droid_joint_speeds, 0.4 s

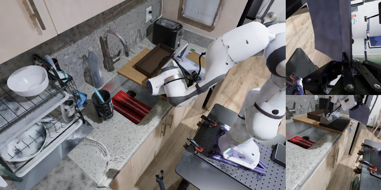R joints 18 -1 1 -138 -46 76 -111, 320 -106 368, -40 -87 -30, -28 -19 94, 3. Camera 157 654 1074, 38 -52 -77, -81 -59 0

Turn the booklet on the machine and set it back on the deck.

[-0.29, 0.20, -0.29, 0.67, 0.58, -0.40, 0.32, 1.00]
